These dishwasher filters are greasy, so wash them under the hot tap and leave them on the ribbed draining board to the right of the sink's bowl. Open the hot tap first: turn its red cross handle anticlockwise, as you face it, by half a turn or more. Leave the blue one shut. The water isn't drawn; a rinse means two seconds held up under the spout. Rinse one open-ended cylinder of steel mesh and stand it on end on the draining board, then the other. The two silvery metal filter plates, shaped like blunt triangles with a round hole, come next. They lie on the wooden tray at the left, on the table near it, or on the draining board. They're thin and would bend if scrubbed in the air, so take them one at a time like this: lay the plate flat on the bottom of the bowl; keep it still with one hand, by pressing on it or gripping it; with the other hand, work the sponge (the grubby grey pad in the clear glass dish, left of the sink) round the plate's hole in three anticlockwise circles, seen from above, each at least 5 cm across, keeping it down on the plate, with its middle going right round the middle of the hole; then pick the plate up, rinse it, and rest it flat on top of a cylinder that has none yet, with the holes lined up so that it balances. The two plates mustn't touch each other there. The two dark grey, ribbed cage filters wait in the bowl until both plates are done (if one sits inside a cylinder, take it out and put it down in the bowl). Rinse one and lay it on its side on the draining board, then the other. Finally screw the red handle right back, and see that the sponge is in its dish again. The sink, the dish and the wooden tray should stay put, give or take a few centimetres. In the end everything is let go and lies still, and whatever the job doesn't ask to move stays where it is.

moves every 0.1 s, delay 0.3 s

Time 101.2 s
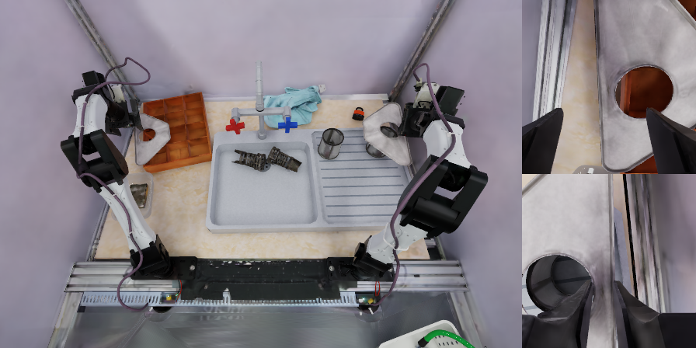C561 R612673387511568573599498487022 L365689405490590543597500524079

R501497501
R501497501
R501497501
hold
hold
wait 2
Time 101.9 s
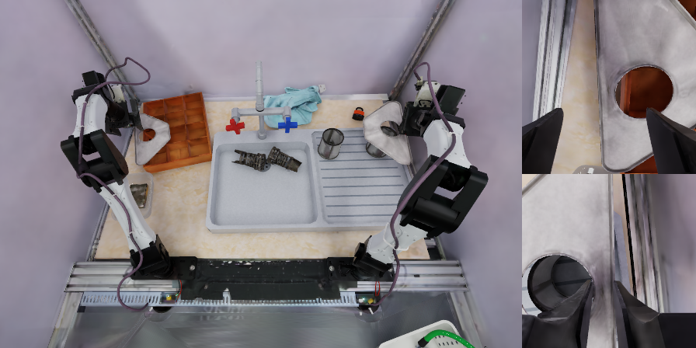C561 R612672387511567573599497488022 L365689405490590543597500524079

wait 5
R499506500498500500490
R498511501496500500490
R498513502496500500490
R497514502497500500490
R498512499
R497509499498500500490
R497509499
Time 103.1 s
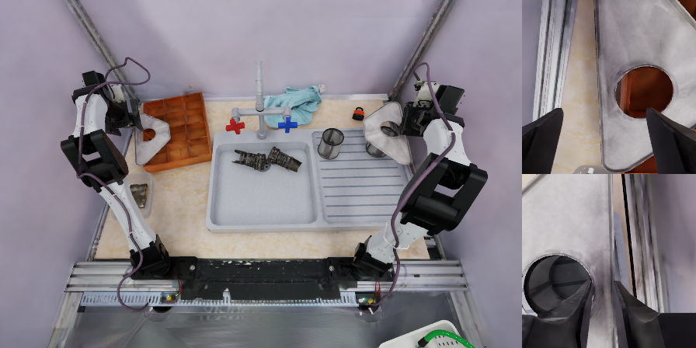C561 R613674388511569572599498487022 L365689405490590543597500524079

R497508499
R497508499
R497508499
R497508499
R497507499
R496507499
R497506498
R498505498
R499502499
